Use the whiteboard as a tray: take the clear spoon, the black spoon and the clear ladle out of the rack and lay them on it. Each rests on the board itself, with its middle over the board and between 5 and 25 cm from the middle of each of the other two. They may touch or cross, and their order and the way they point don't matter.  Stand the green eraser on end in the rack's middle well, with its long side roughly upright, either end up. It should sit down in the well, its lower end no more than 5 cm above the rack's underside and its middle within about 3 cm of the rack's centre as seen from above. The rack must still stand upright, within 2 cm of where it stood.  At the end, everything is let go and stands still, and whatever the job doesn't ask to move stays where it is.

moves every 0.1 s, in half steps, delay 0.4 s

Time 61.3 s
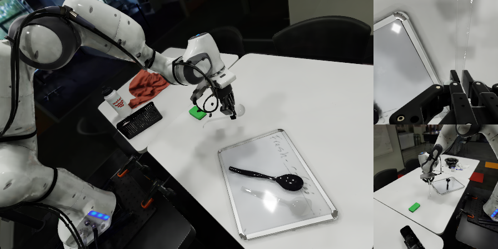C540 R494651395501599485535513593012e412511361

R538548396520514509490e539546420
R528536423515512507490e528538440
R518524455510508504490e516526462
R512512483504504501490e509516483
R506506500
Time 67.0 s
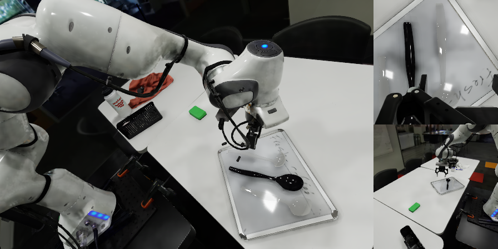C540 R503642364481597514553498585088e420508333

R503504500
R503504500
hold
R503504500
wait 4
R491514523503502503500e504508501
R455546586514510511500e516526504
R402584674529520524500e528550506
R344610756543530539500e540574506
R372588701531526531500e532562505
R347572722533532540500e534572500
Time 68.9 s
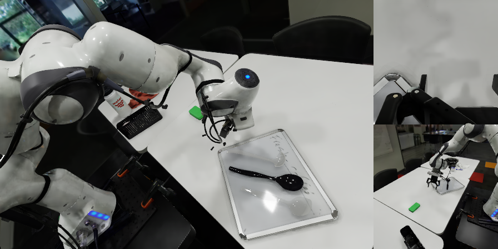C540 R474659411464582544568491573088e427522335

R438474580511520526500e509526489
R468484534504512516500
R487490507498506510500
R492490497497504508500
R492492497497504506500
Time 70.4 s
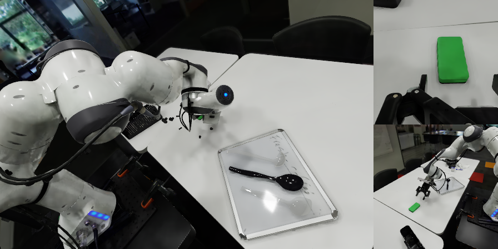C540 R451656443455561565583501556088e431532334

hold
hold
hold
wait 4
R496520510500498500500
R490536518
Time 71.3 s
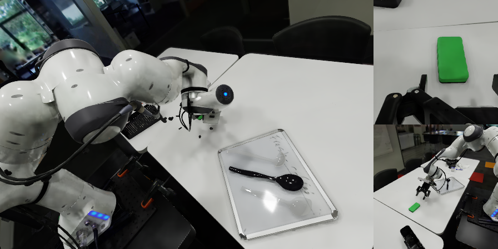C540 R451656443455561565583501556088e431532334

R490536518
R490548524500496500500
R497554525
R504552527
R507552527501500499495
R508548526503502497495
R511546523
R511542520
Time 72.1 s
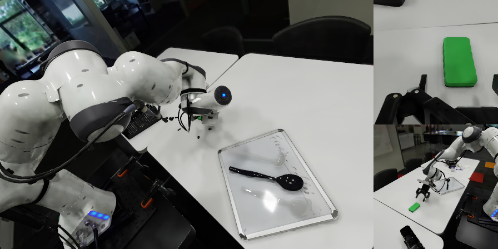C540 R447659444453561563581502559088e431534336

R511540520
R511540520
R511542520
R511540517
R513536516
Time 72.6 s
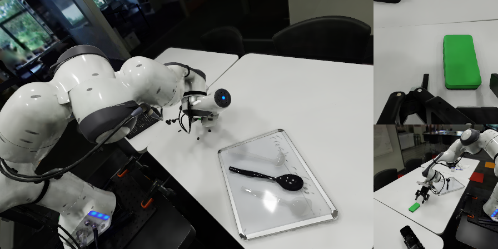C540 R446663446453561563581502558083e431538338

R513530513
R513528513
R513526513
R511526511
R510524510
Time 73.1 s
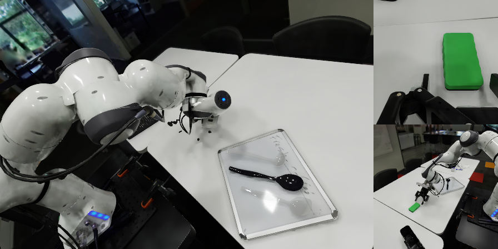C540 R446665447453561564581502558083e432540339

R507518507
R504510504
R503502503
R503496500
R500494500
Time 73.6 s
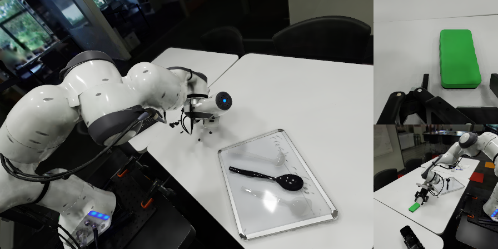C540 R447668449454561564582501558083e432542340

R499494499
R496494499
R496494499
R496494499
R497494497
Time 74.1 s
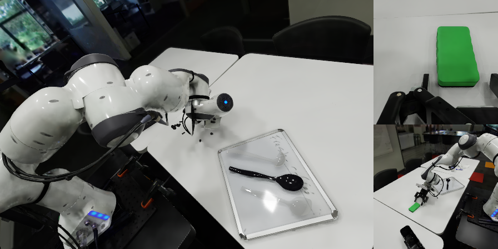C540 R448669449454561565582500558083e432544340

R497494497
R497494497
R497494497
R497494497
R497494497
R496496496
R494498497
R494498497
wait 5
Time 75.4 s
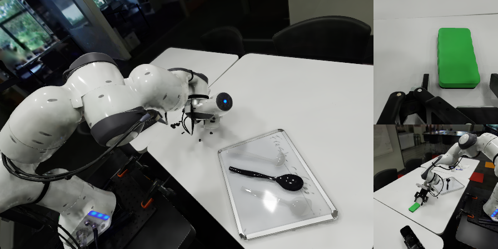C540 R447669449454561564581500558083e432543340

hold
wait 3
R501500501499500501460
R501500501499500501460
R501500501499500501460
R501500501499500501460
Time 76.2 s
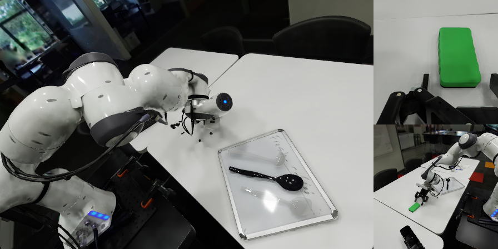C540 R447669449454561564581500558083e432543340

R501500501499500501460
R501500501500500500460
R501500501500500500460
R501500501500500500460
hold
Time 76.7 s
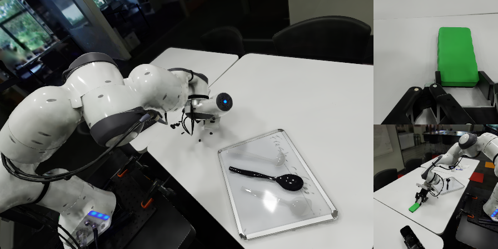C540 R447669449454561564582500558054e432543340

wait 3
R499474501
R497446503499500499490
R483422505493500496490
R466406502487500493490
R441404502478500486490
R422410500469502480490
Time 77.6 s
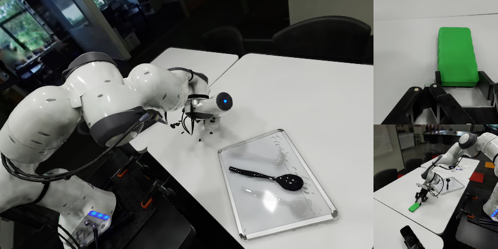C540 R448667449454561564582500558054e431540340

R400418503461502474490
R385420503455504468490
R384420499452504465490
R387420493452504463490
R397416489451504461490
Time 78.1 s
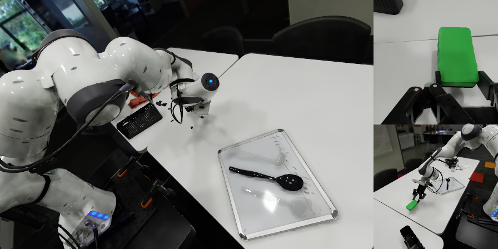C540 R439651454457571557581502559054e424523346

R403414489452504460490
R405414489454504461490
R401416490455504463490
R401420490455504466490
R404424493457502467490
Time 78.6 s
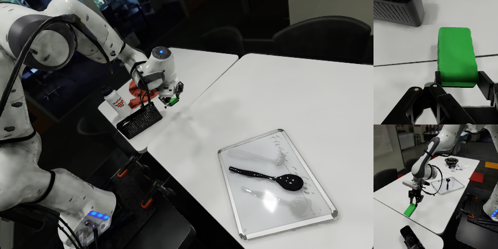C540 R416637459473591532582504557054e400499362

R405428497458502468490
R408430506458502468490
R419442515461502471490
R425456520464500474490
R443474522468500478490
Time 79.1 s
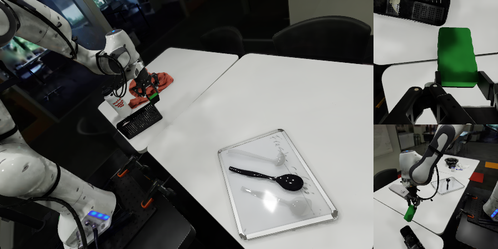C540 R394620461494600504584503555054e372486367

R445492526468498478490
R439506532466498480490
R446520533470498484490
R436534540469498483490
R432542542466496480490
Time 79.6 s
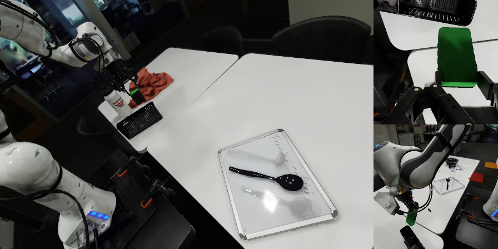C540 R377606461511598481585501552054e360485370

R440546542470496484490e455594600
R439552543472496486490e451602598
R449554539475496488490
R454552536477498491490
R461550535480498494490
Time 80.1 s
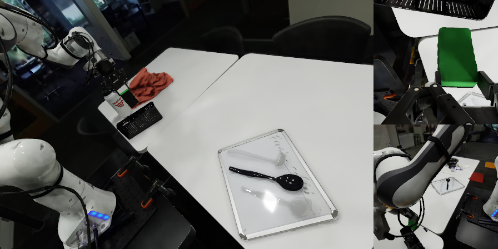C540 R364605463523590463586499551054e354492380

R477544531486498497490e465578553
R487546527489498500490e467570543
R487548521490498501490
R483550517491496506490
R481552515491496508490
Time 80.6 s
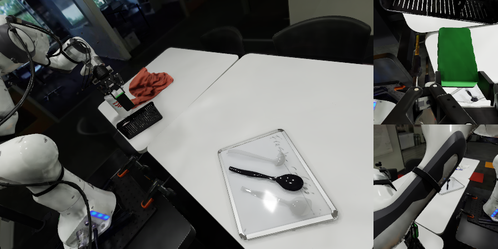C540 R356609466531582452586497551054e347503390

R481552513491496508490
R483552511491496508490e477554528
R483550511491496508490e474552525
R486544511491496508490
R486538511493494510490
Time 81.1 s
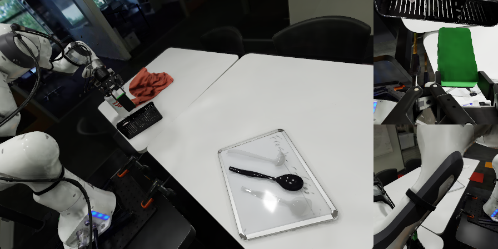C540 R355611468534580450586495551054e342509394

R490536510493494513490
R493534510493494513490
R494534508493494513490
R494534508493492513490
R496532507494494511490
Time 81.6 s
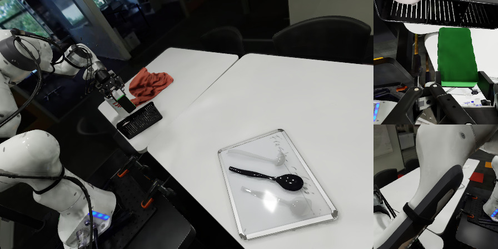C540 R353613468535578449587494549054e339512395

R499524504496496507490
R499512504
R500502503
R499496501
R499492499
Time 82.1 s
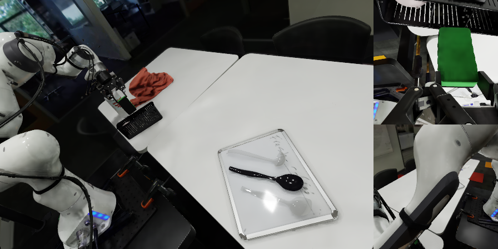C540 R352617469533578447586499552054e339515396

R499494496
R499496496
R499498496
R499498496
R499498496
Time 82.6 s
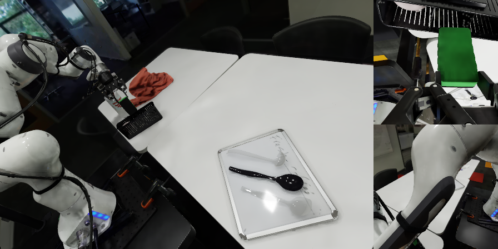C540 R353618470532579447585500552054e339516397

R499498496
R499498496
R499498496
R500498494
R501498496
R501498496
R501498496
R500498494
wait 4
R501502504
R501504504
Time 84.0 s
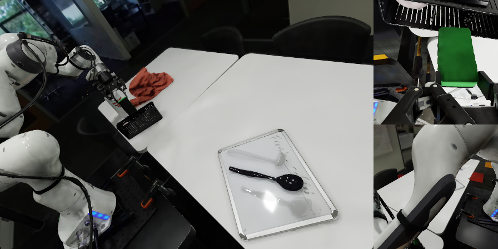C540 R352617469532578447585501552054e339516397

R500524508
R501544513
R503564514
R503582517
R503594514e481562524
R501592516e477564522
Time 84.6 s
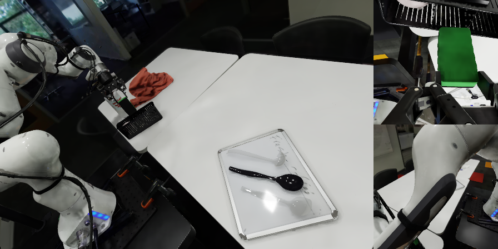C540 R352618469532579447586500552054e339516397

R503572517
R501560518
R498548521
R498544521
R501540521e473546510
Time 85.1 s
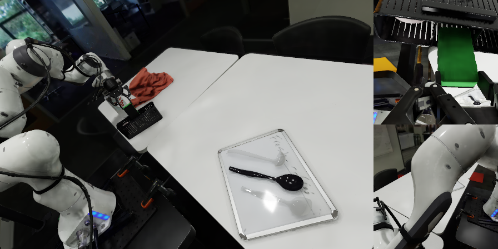C540 R353631468531578446586500551054e338521399

R501538521e469544508
R503534520
R500532520500492500490
R501532518501492501490
R501532518501492501490
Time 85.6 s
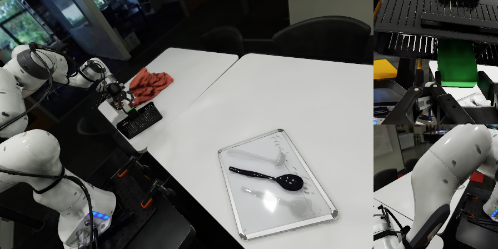C540 R353638467530579446587500549054e336525400

R504526518500494503490e479534507
R504520516499494501490e479532504
R503514517500492500490
R501512518500492500490
R500512520500492500490
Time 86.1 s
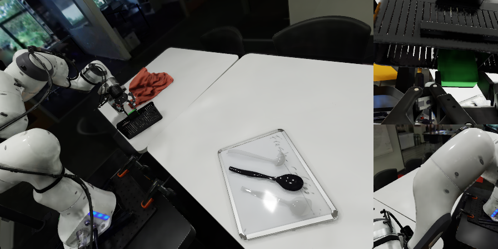C540 R352641467530579446587500549054e334527401

R501512518500492503490
R503512517500494500490
R503510514
R501506510
R500502506
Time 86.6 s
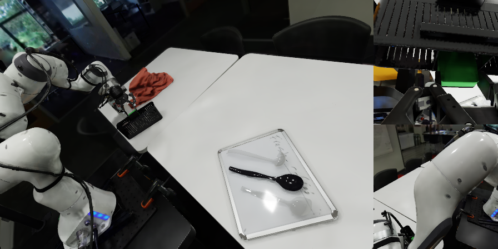C540 R352642468531579447587500550054e332529401

hold
R500494497
R500492494
R499494493
R499494493
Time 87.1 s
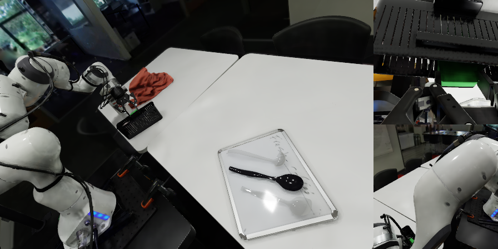C540 R353644470533579448585499552054e331531401

R500494494
R499496496
R500496497
R499496499500500503521
R499496499500500503521
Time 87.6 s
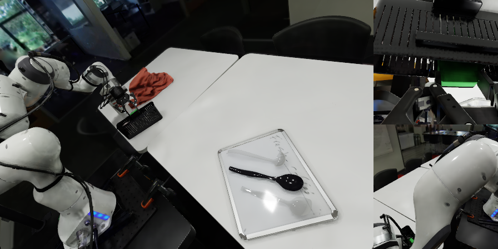C540 R353644470533579447585499552054e331532401

R499496499500500503521
R499496499501500501513
hold
hold
R500502494
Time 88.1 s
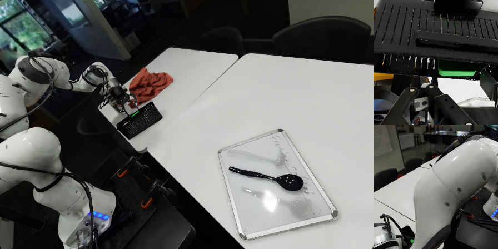C540 R353643470532579447585500552071e331532401

R500502494
R500504494
hold
hold
R497502503
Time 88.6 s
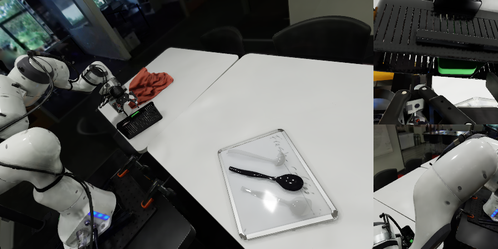C540 R353643470532579447586500552075e332531401

R499480504500500500513
R499456504500500500513
R499430507500500500510
R497408506
R497390506
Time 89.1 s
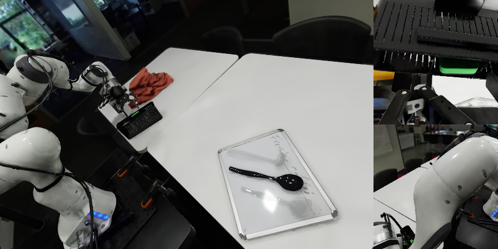C540 R353643469532579447586500552078e332529401

R497380508e489466483
R500374511496498496500e487472484
R496374516497498494500
R491414514497498494500
R494452511
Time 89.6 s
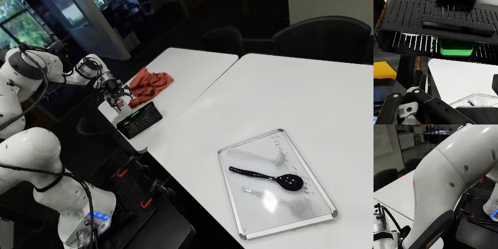C540 R351628471530580448586501551088e332524399

R499484507497500494500
R504498504497500494500
R504502504497500494500
R504502504497500494500
R501502507
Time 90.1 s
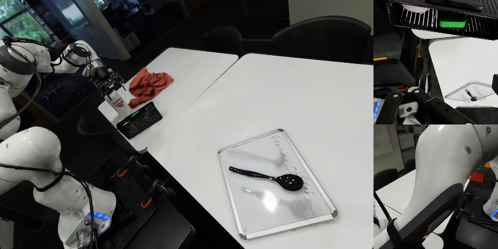C540 R350612473530580449585501552088e331518396

R500502508
R498502510
R499502507
R500500506
hold
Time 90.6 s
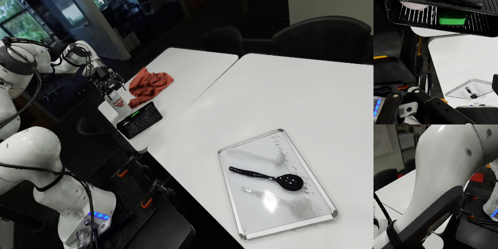C540 R350612473532579447586500552088e331519396

hold
hold
hold
hold
hold
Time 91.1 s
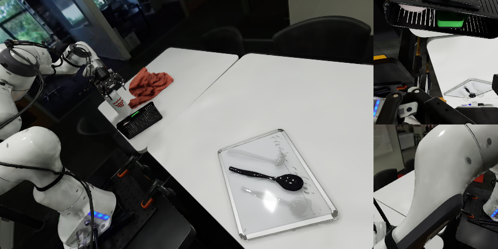C540 R350612474533579448585499552088e330521397

hold
hold
hold
hold
hold
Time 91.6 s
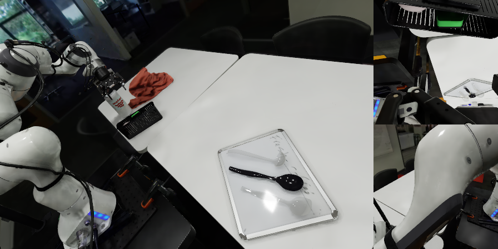C540 R350612474532579448585499552088e330521397

hold
hold
hold
hold
hold
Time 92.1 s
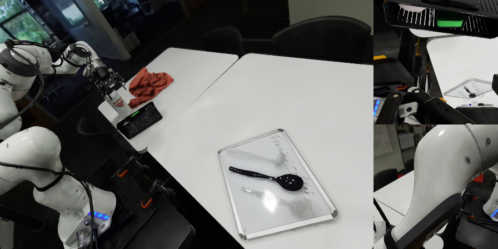C540 R350612474532579448585499552088e330521397

done
